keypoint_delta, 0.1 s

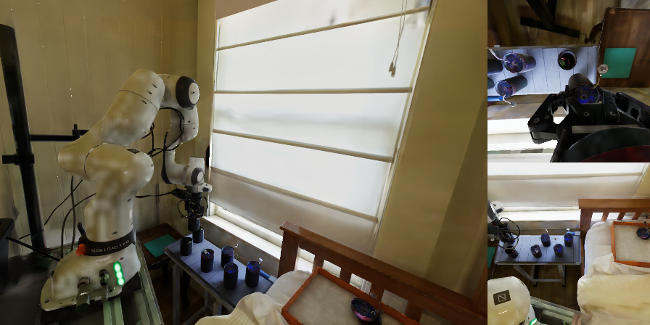R -231 559 974, -2 100 -3, -77 1 64, 62. Camera 556, 2 22 97, 100 -7 0

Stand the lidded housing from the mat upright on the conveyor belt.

R577499462474500533535499481
